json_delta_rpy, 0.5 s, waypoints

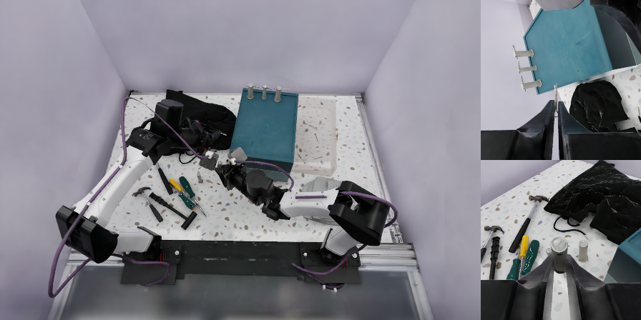R 246 74 183, 69 72 -7, 71 -69 -10, 13. L 309 75 289, 29 -82 -49, -48 32 -82, 2. Camera -184 -15 979, 50 2 -87, 2 -100 -1

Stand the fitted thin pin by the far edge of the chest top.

{"right": {"position": {"x": 22.8, "y": -27.8, "z": 49.1}, "rotation": {"roll": 2.1, "pitch": -0.9, "yaw": 16.9}, "grip": 0.00}, "left": {"position": {"x": -0.2, "y": 0.1, "z": -0.2}, "grip": 0.00}}
